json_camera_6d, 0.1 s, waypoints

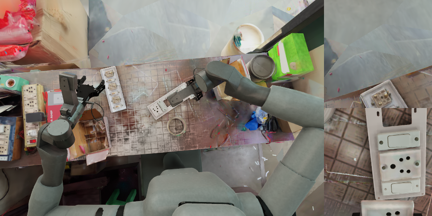R 138 -76 846, -7 10 99, -47 -88 6, 57. L -279 -110 743, 17 -74 66, 98 21 -1, 70. Camera 927, 1 -10 -100
{"right": {"position": [0.138, -0.076, 0.846], "rotation": [-0.879, 0.464, -0.106, -0.471, -0.880, 0.056], "gripper": 0.057}, "left": {"position": [-0.279, -0.110, 0.743], "rotation": [0.135, -0.643, -0.754, 0.977, 0.215, -0.009], "gripper": 0.070}}

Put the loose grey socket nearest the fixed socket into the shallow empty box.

{"right": {"position": [0.174, -0.090, 0.839], "rotation": [-0.868, 0.483, -0.112, -0.491, -0.870, 0.053], "gripper": 0.045}, "left": {"position": [-0.279, -0.110, 0.743], "rotation": [0.135, -0.643, -0.754, 0.977, 0.215, -0.009], "gripper": 0.070}}
